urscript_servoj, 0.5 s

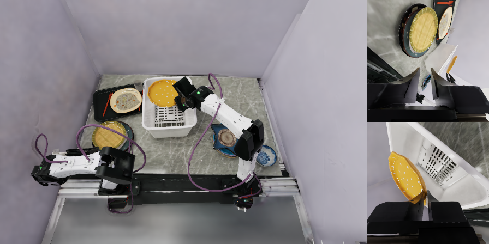R joints 44 108 105 -54 18 98, 367 17 222, 59 14 -80, -67 -46 -58, 9. L joints 89 61 45 -79 52 6, 134 398 164, 78 -8 -62, 62 -5 79, 32. Camera -174 17 959, 51 -3 -86, -1 -100 3
servoj([0.7629, 1.8789, 1.8306, -0.9447, 0.3163, 1.7086]) # right
rq_move(228) # right
servoj([1.5536, 1.0601, 0.7849, -1.3772, 0.9057, 0.0967]) # left
rq_move(161) # left

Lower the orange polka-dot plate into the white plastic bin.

servoj([0.7609, 1.9076, 1.8632, -0.9814, 0.3466, 1.7000]) # right
rq_move(255) # right
rq_move(163) # left
